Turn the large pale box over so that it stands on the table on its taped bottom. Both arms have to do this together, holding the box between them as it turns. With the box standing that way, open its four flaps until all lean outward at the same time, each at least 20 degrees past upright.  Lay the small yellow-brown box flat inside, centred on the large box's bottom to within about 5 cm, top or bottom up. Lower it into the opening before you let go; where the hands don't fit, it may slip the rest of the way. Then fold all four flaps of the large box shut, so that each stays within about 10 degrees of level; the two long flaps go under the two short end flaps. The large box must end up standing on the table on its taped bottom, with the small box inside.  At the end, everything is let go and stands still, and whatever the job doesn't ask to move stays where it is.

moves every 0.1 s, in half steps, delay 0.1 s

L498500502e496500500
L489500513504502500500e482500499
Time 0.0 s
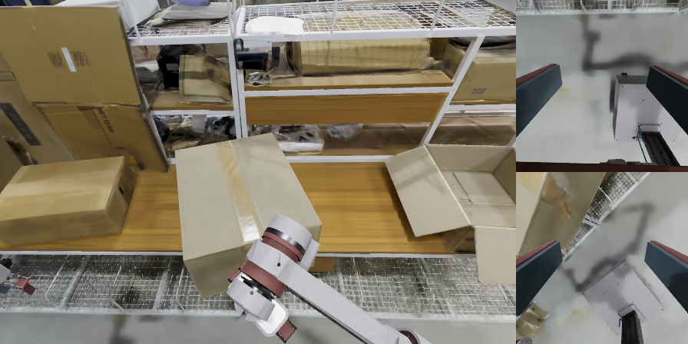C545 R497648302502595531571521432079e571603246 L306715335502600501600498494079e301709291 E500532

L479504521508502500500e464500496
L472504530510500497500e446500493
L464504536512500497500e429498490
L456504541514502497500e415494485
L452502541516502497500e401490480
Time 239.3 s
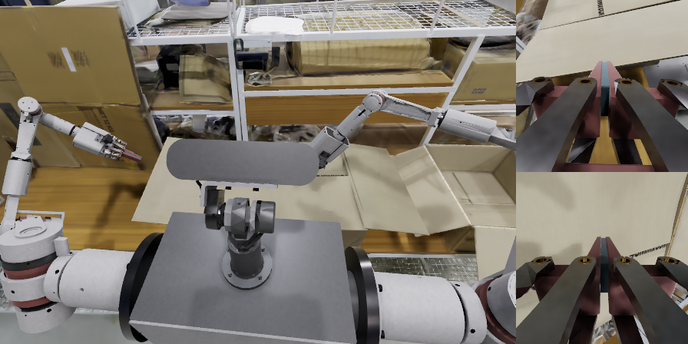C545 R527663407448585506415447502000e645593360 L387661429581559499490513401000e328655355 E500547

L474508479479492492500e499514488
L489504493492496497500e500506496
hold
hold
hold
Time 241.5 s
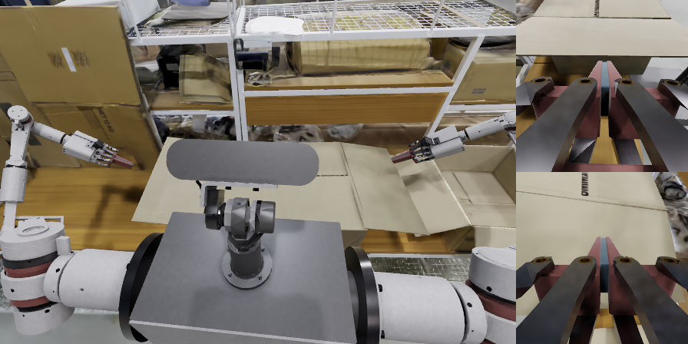C545 R620668426427565521513483598000e672637326 L382662425584554496495500400000e327658352 E500547

R616510456477530508500e519504454
R583506465482522506500e513500467
R546502479490512503500e508500481
R517502492e503500492
R504502498
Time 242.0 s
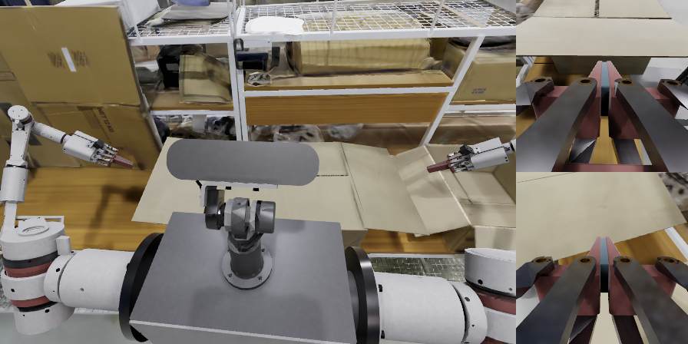C545 R644670418428565526534500594000e677638316 L382662425584554496495500400000e327658352 E500547

hold
hold
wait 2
R496510500 L504506500
R492522501502500504500 L508514499
R492528499 L510518499
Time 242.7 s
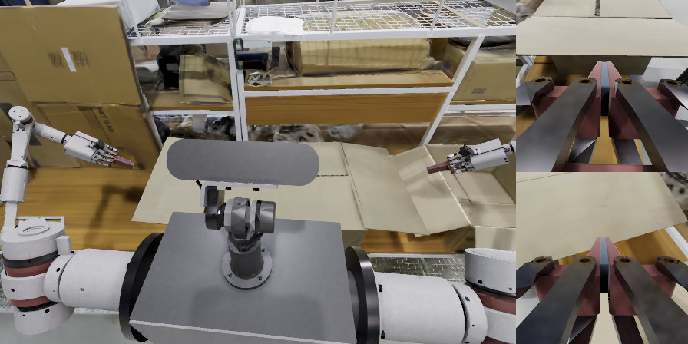C545 R643671418428564526535500594000e677638316 L383663425584554496496499400000e328659352 E500547

R492530499500500504500 L510518499
R492528499501500506500 L510518499
R492524499 L508516499
R492524499500500504500 L508514499
R492526501503500506500 L508516499
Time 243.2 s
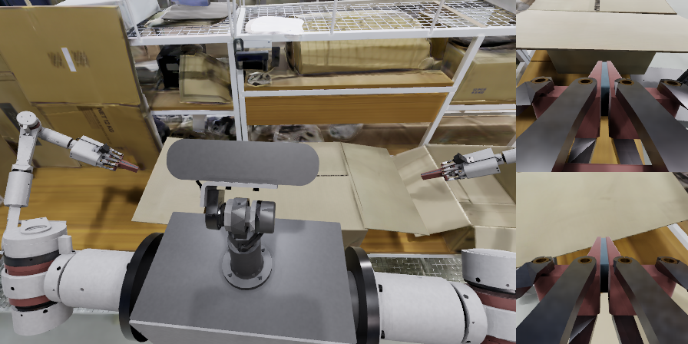C545 R641678417425561527534501594000e676642314 L385668425584554496496499400000e328661350 E500547

R492528501 L508518499
R492528499500500504500 L510518499
R490526499503500506500 L510516499
R492526499 L508516499
R492526499500500504500 L508516499
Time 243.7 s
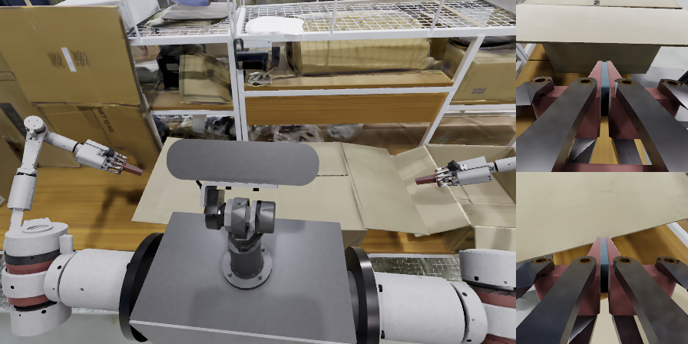C545 R638685417423557528534500594000e675646313 L388672425584554496496499400000e329663349 E500547

R492526501501500506500 L508516499
R492528499501500506500 L510516499
R490526499502500504500 L510518499
R490526499502500504500 L510518499
R492524499500500504500 L508516499
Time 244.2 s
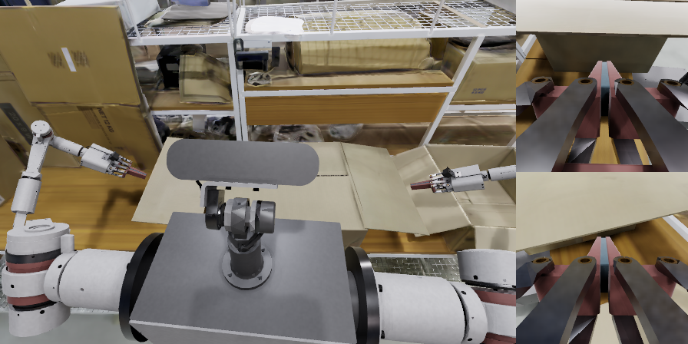C545 R636692417421553529534500594000e674650312 L390677425584554496496499400000e330665348 E500547

R490522501500500504500 L508514499
R488526501500500504500 L512516499
R492516499 L508510499
R490514499502500502500 L508510499
R484518502502500504500 L514514501
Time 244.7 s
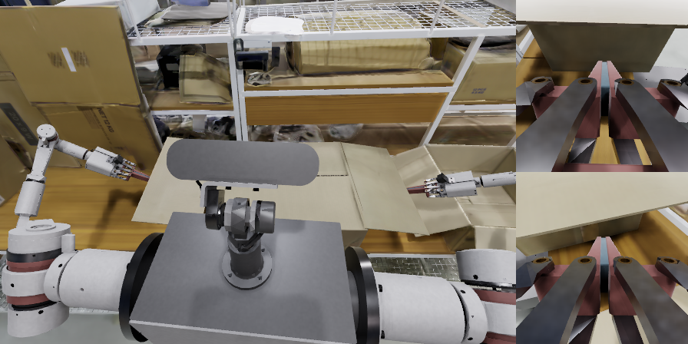C545 R634697417419551529534501594000e672654312 L392680425584554496496499400000e330667347 E500547

R488514499 L510510499
R486510499 L512508499
R480514500 L518510500
R486510499 L512508499
R484508500 L512508499
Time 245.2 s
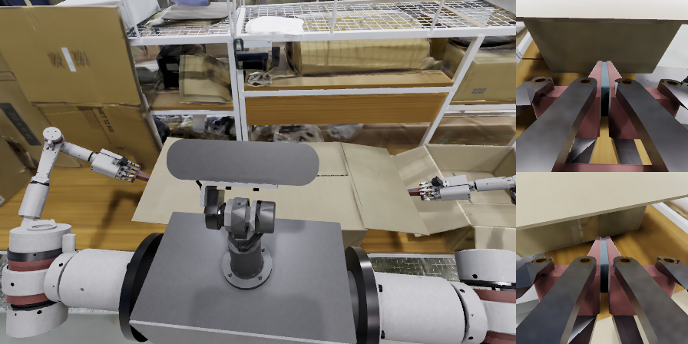C545 R630701418418550530535501594000e671656311 L396683425584553496496500400000e331669346 E500547

R478510500 L518510500
R474512499 L522512498
R474512499 L520512498
R474512501 L520512498
R474512501 L522512500
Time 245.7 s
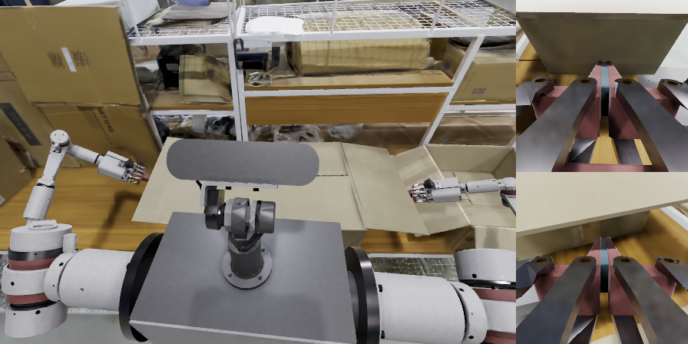C545 R625703418418549530535500594000e671658309 L400685425584553496496500400000e333671346 E500547

R476512498 L520512500
R492496499 L510496499
R506480499 L502480500
R510474501 L500474500
R512472501 L500474500
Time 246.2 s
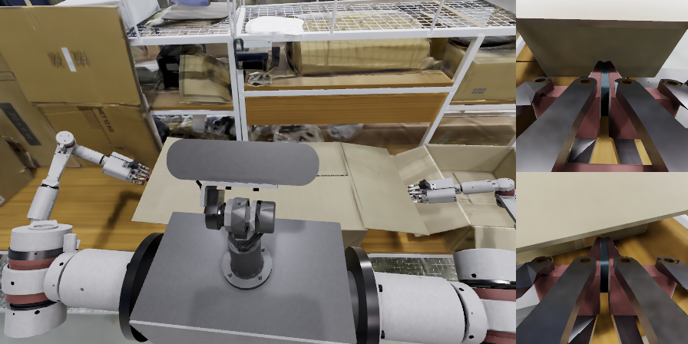C545 R622704418418549530535501594000e671659309 L404685424584553496496499400000e334672346 E500547

R512472501 L500474500
R512474499 L500474502
R510478499 L500478502
R506478501 L502478500
R504472502 L504476500
